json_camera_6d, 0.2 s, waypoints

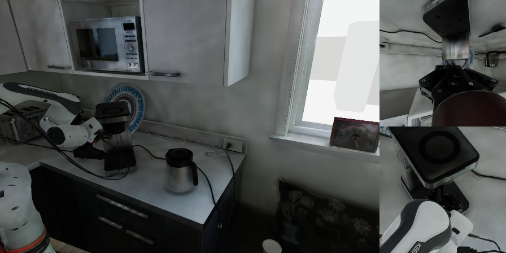R -422 47 1153, 20 4 98, -98 -6 21, 13. Camera 696, -2 -93 -37
{"arm": {"position": [-0.422, 0.047, 1.153], "rotation": [-0.070, 0.997, -0.026, -0.977, -0.063, 0.206], "gripper": 0.013}}

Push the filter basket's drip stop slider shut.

{"arm": {"position": [-0.425, 0.057, 1.153], "rotation": [-0.081, 0.995, -0.058, -0.975, -0.067, 0.213], "gripper": 0.003}}
